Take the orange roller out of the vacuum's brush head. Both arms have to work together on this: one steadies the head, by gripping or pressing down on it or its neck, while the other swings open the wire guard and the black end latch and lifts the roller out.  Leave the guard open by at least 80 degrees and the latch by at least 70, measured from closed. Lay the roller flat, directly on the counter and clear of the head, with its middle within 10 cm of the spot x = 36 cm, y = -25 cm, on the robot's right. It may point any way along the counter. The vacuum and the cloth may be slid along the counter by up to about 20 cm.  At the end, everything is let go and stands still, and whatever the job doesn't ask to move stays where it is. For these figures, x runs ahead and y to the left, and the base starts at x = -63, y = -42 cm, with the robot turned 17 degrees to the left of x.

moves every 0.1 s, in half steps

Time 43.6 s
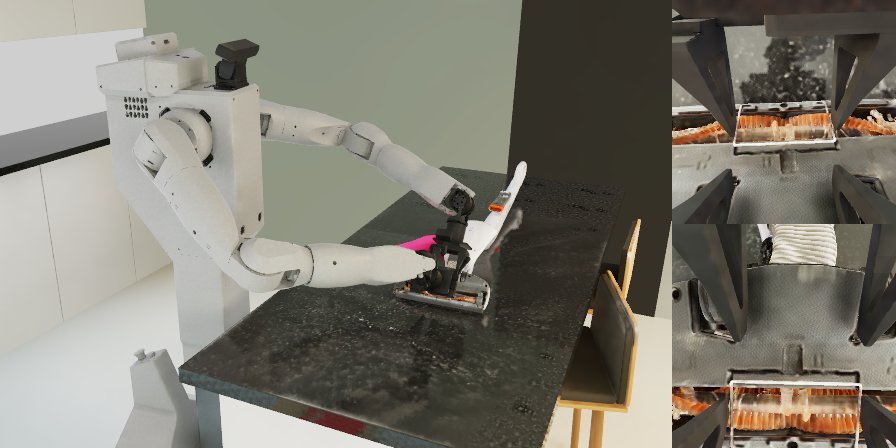C520 R571705688535561571591497458079e452656609 L575697695474582449411501546061e518630802 E500522

R491484490534500483500
R492488488535498485500
R490492488537496484500
R491490490537496484500
R489492491535496485500
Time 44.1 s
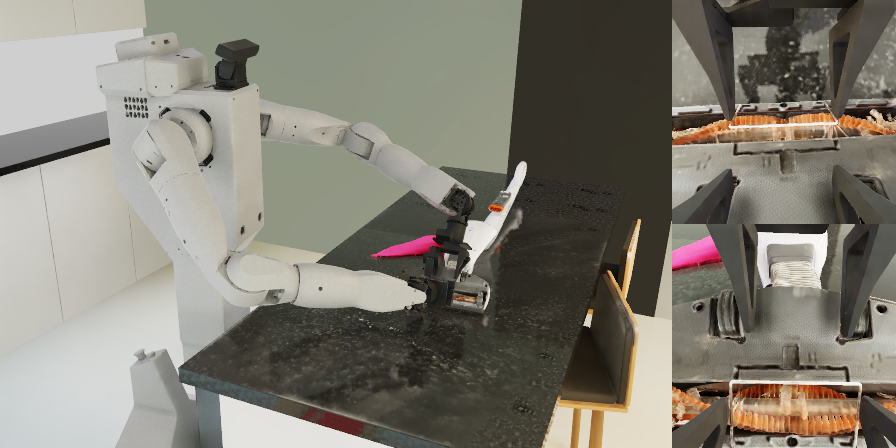C520 R570703687542530585590496457079e445665610 L575697695474582449411501546061e518630802 E500522

R489492491535496485500
R488492489524496490500
R488490487513496494500
R489490485506496498500
R486486483504494499500
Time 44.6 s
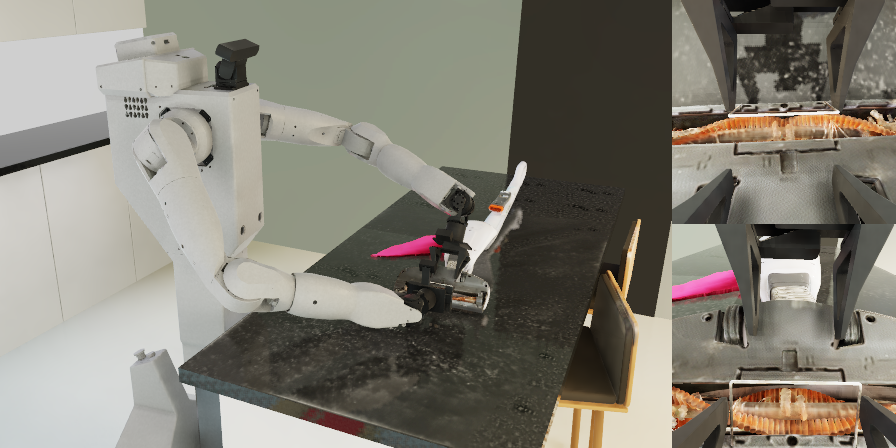C520 R569702686544514589590497456079e442669613 L575697695474582449411501546061e518630802 E500522

R485488479502494499500
R483490474
R482492470
R482494468 L504500505
R485494473 L504500507
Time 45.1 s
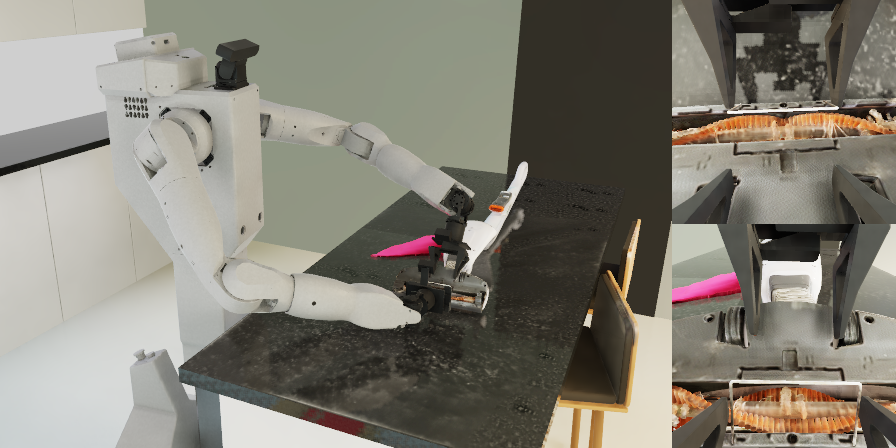C520 R568702685543513589590497456079e442669612 L574697695473582449411500546061e518630802 E500522

R487492479 L507500508
R490492480 L507500510
R490494480 L507500510
R490492480 L507500510
R490492482 L507500510
R490492482 L507500510
R490494482 L507500510
R490494482 L507500510
R493494483 L509500510
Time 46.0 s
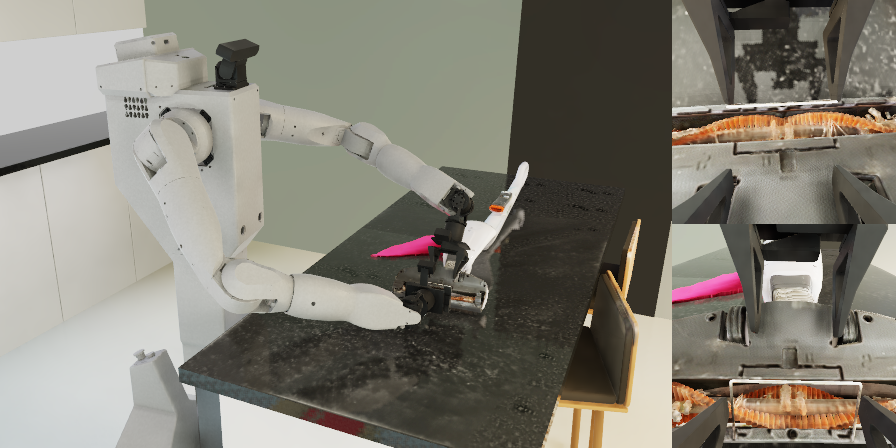C520 R568702684543513590590497457079e441669612 L574697695473582449412500547061e518630802 E500522

R494494487 L509502510
R494494487 L509502510
R494494487 L509500510
R494494487 L509500510
R494494487 L509500510
R495494489 L509502510
R495494489 L509500510
R494494487 L509500510
R495494489 L509500510
R495494491 L509502510
R496496493 L509502510
R496496493 L509500510
R496496493 L509500510
R496494493 L509500510
R496494493 L509500510
R496494493 L510502512
R496496493 L509502510
R498494494 L509500510
R496494495 L510500512
R496494495 L509500510
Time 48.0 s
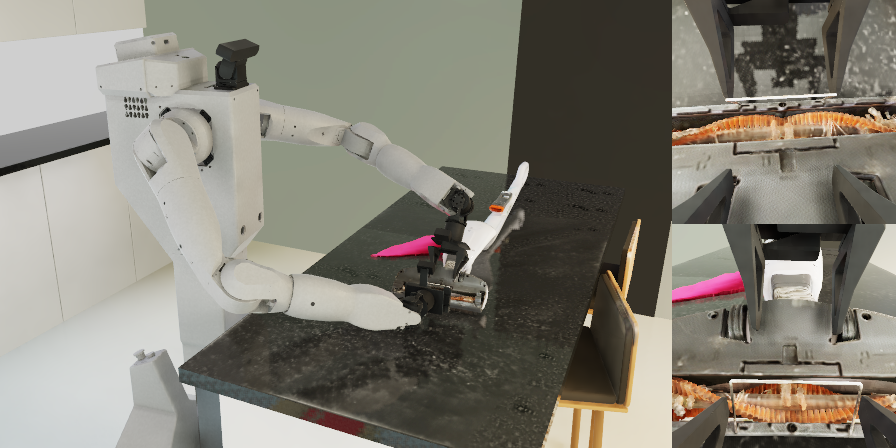C520 R567702683542513590591497458079e441669611 L574697695473582449412500547061e518630802 E500522

R496496495 L509500510
R498496494 L509502510
R499494496 L509500510
R497494497 L509500510
R497496497 L510502512
R497496497 L510500512
R497496497 L509500510
R495488491500500500514 L509502510
R494484487498500501512 L509500510
R497480476499508509508 L509502510
R499472477500514515500 L509500510
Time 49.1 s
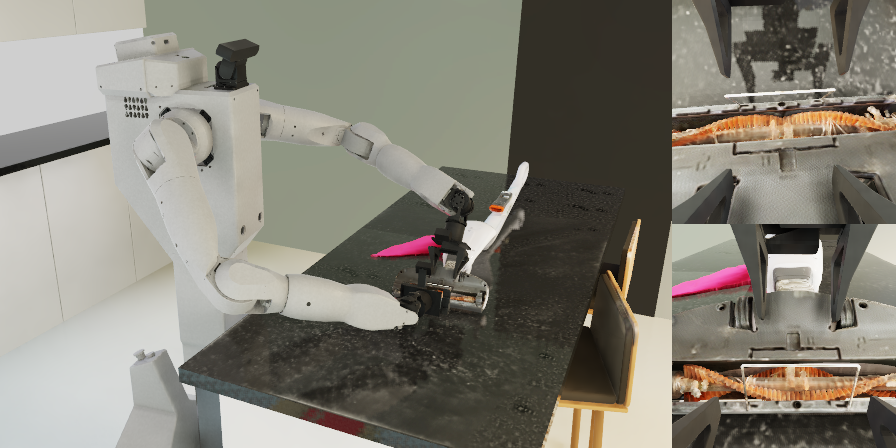C520 R565701679542517589590500457089e438667608 L574697695473582449411500546061e518630802 E500522

R499470482502512514500 L507500510
R500480485501510510500 L507500510
R501486491500508508500 L507502510
R500486494502508508500 L507500510
R502484493502508508500 L507500510
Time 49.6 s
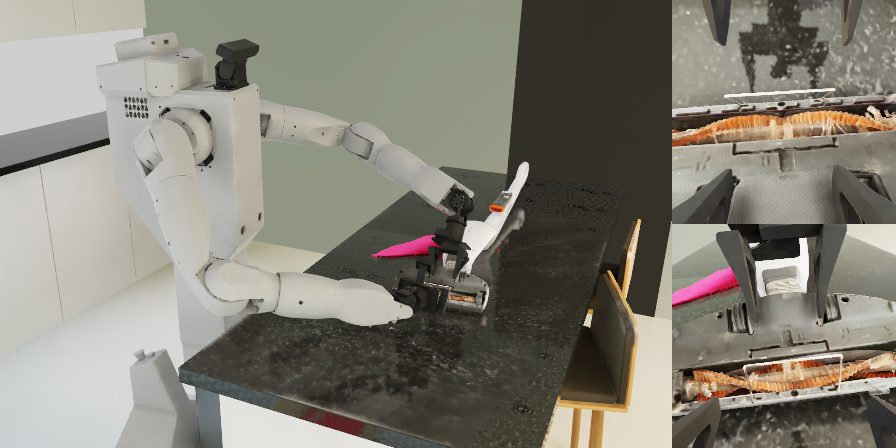C520 R563698675546521586587509451089e434666603 L574697695473582449411500546061e518630802 E500522

R502484493500510508500 L507500510
R503488497501506504500 L507500510
R505488503 L507500510
R508492506 L507500510
R508492506 L507500510
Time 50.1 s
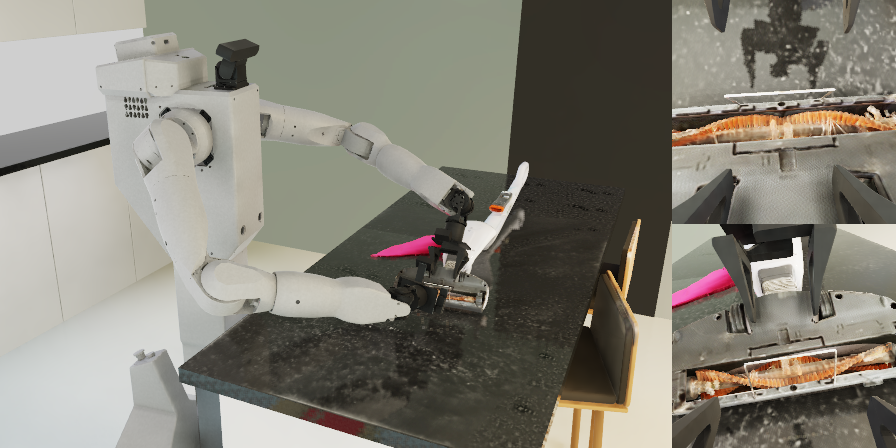C520 R563697673548523585585511449089e433665601 L574697695473582449411500546061e518630802 E500522

R508492506 L507500510
R506494506 L507500510
R504494505 L507500510
R503494503 L507500510
R502496499 L507502510
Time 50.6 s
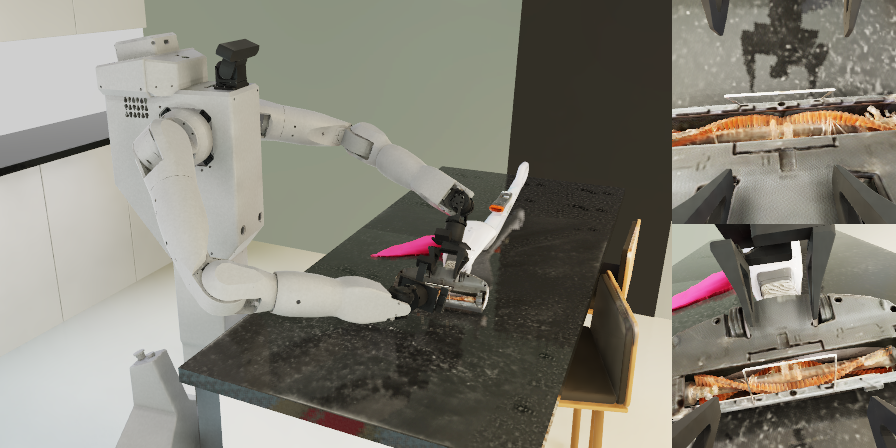C520 R563697674548522585585511449089e433665602 L574697695473582449411500546061e518630802 E500522

L507500510
L507500510
L507500510
L507502510
L507500510
R501496504502508514460 L507500510
R504494505506516527460 L507500510
R499492509507516531460 L507500510
R495496510507516531460 L507500510
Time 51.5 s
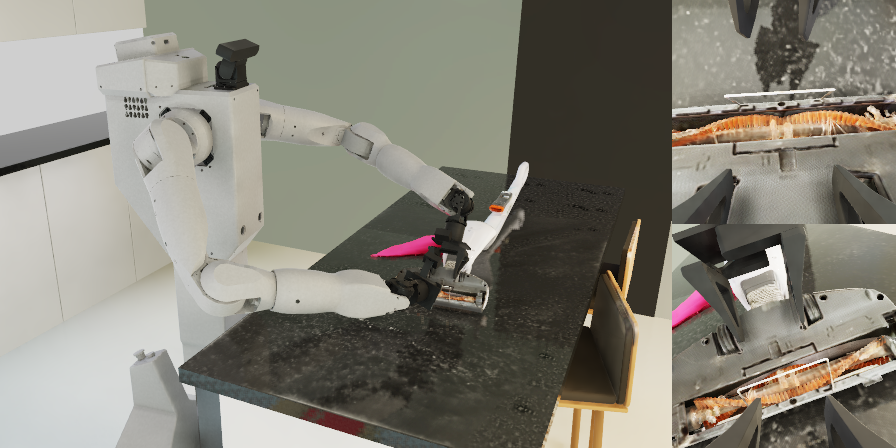C520 R565695675553527580575528440030e433666602 L574697695473582449411500546061e518630802 E500522

R496500507507516531469 L507500510
R494498508507516531486 L507500510
R496496507506516532500 L507500510
R495494512507516531500 L507502510
R498494513507516531500 L507500510
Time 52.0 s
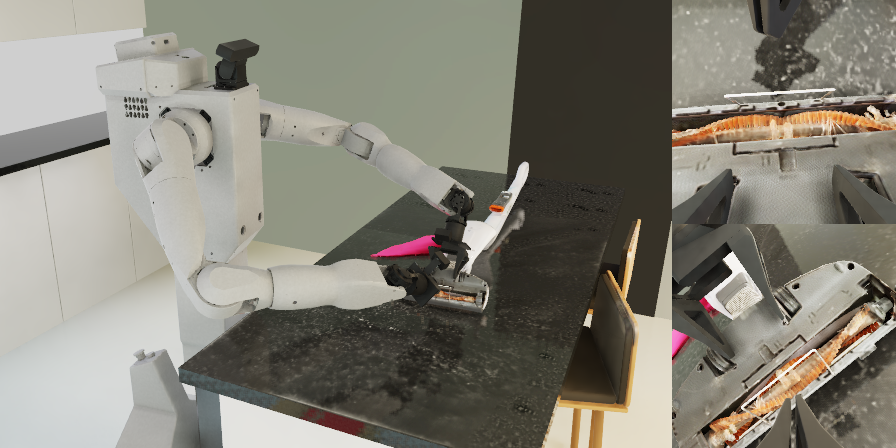C520 R566694675557539572552551432003e431668603 L574697695473582449411500546061e518630802 E500522

R495496518507514531500 L507500510
R496498520507514531500 L507500510
R498496520509516531500 L507500510
R498494521509516531500e513498509 L507500510
R499496525509514531500e520488502 L507500510
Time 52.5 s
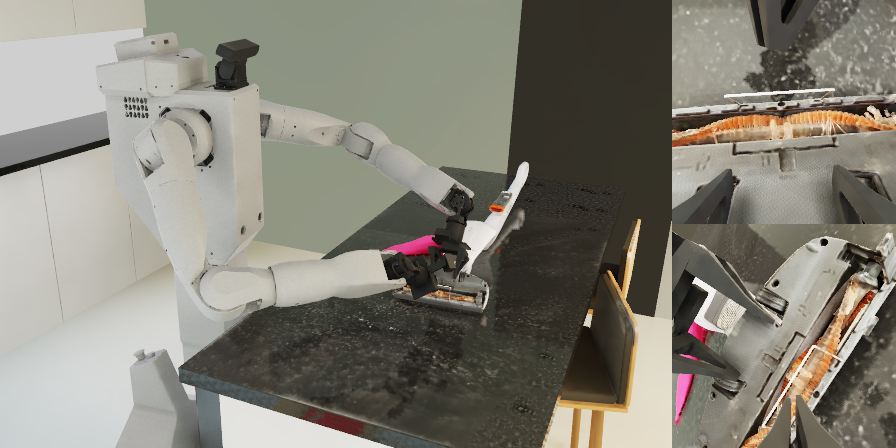C520 R566695678555550567523568430003e433671607 L574697695473582449411500546061e518630802 E500522

R501492518505514530500 L507500510
R509480510506516527500 L507500510
R508480520508516527500e527486506 L507500510
R502490529509514529500e530480503 L507500510
R505490517507516529500 L507500510
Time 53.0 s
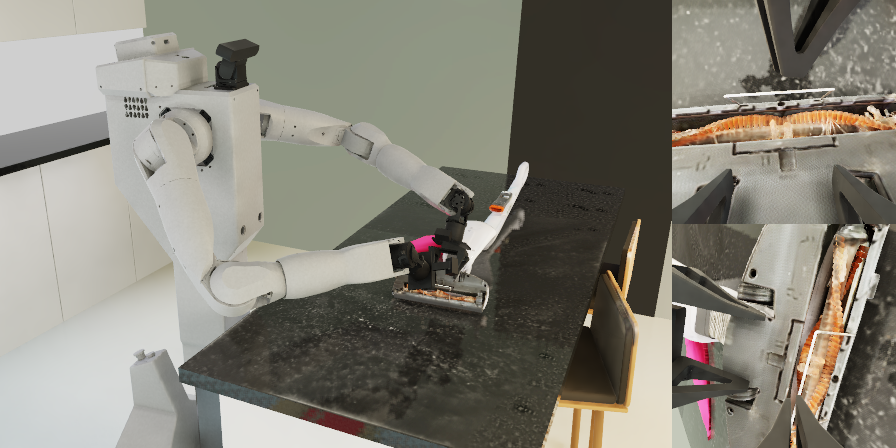C520 R566695682549561562491574434003e439669610 L574697695473582449411500546061e518630802 E500522

R514480510507518529500 L507502508
R514490519505514524500 L507500508
R513502527501508516500 L507500510
R513520529497504509500 L507500508
R513530529494502506500 L507500508
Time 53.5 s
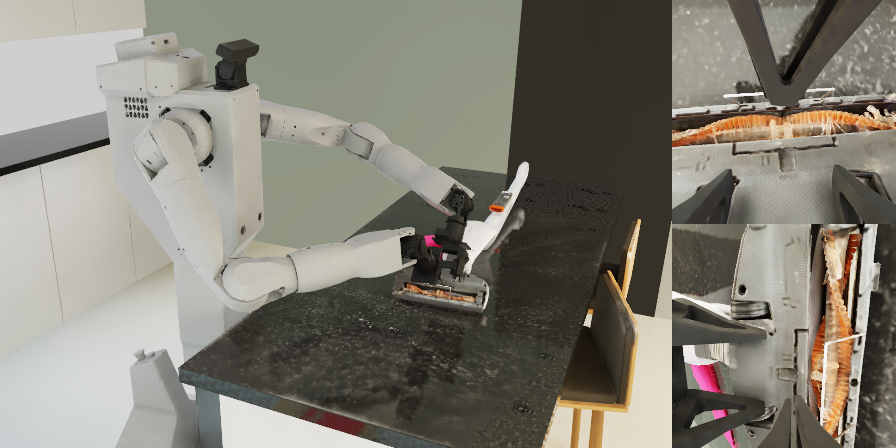C520 R569695686544568558472572437003e445669615 L574697695473582449411500546061e518630802 E500522

R504530511483500507500 L507500508
R494522494474500510500 L507500508
R495506478476500510500 L507500508
R496502472480500508500 L507500510
R493504477485500505500 L507500510
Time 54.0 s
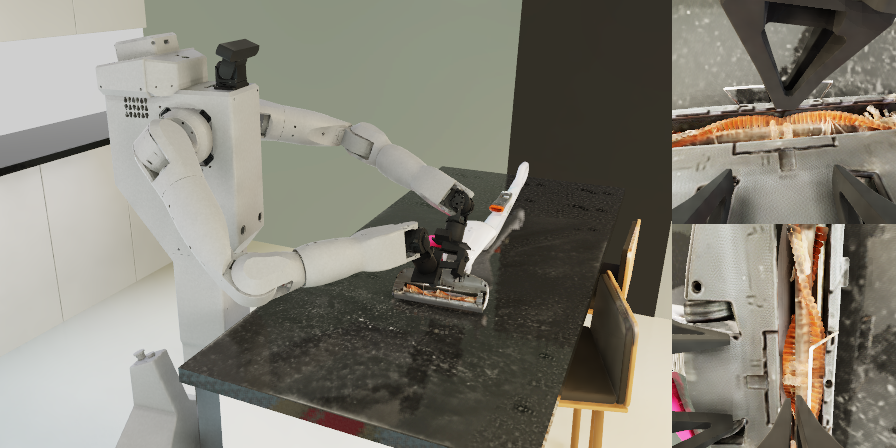C520 R568700684538581545467558425003e449667616 L574697695474582449411501546061e518630802 E500522

R495506485490500503500 L507500510
R495508485e499484482 L507500508
R493510485e497482478 L505500509
R494510479 L507500508
R495506476 L507500510
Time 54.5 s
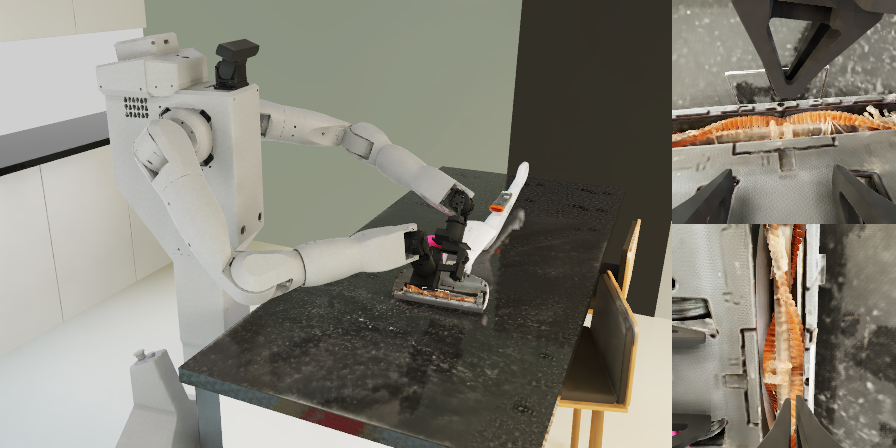C520 R567702682537582543467555424003e449664614 L574697695474582449411501546061e518630802 E500522

R494506481 L505500509
R496506487 L505500509
R498504492 L507500508
R499502496 L507500508
R499500496 L505500509
R499500496 L507500510
L507500508
R499500496 L507500508
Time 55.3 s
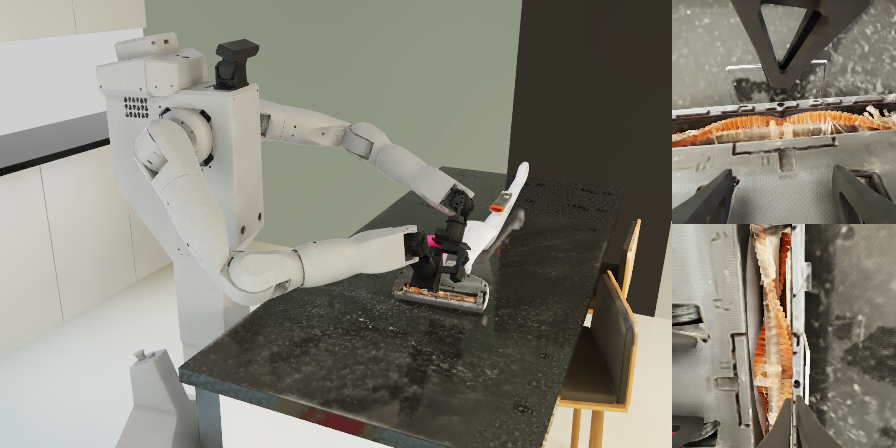C520 R567702680538582543466555424003e448664613 L574697695474582449411501546061e518630802 E500522

L507500510
L505500509
L507500508
L507500508
L505500511
L505500509
L507500508
R512488513497502499500 L507500510
R525476528497504497500 L505500509
R551472522498504494500 L507500508
R571470512501502491500 L507500508
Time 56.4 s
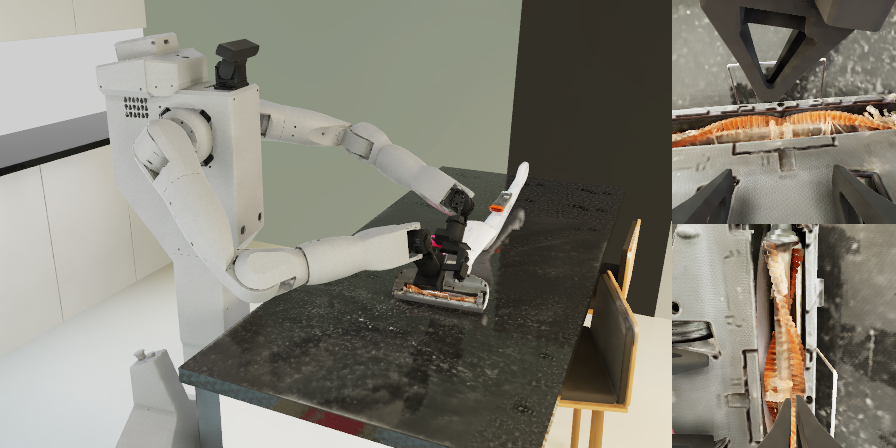C520 R572701682540582540466554423003e452663616 L574697695474582449411500546061e518630802 E500522

R566476496500502494500 L507500508
R564480491498504494500 L507500508
R572482488498504494500 L507500508
R567482492500504494500 L507500508
R565480499 L507500508
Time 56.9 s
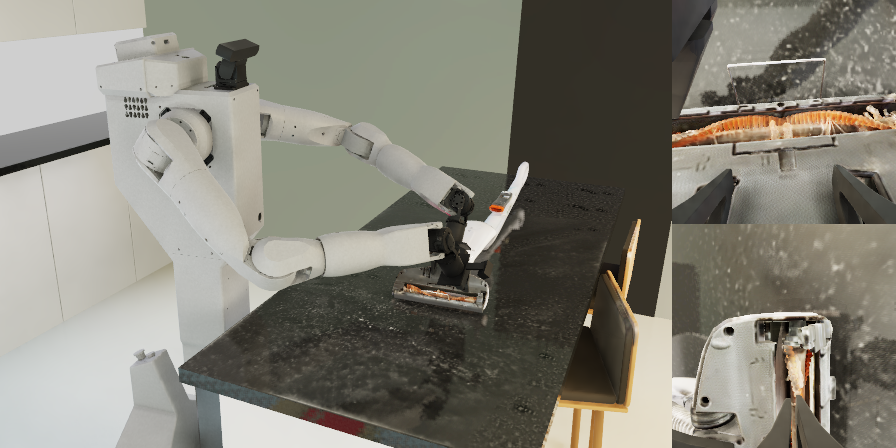C520 R588699677545581537465554424003e461659622 L574697695474582449411500546061e518630802 E500522

R563486495501500496500 L507500508
R545494484 L504500507
R521496481 L507500508
R501504477 L507500508
R492514469 L507500508
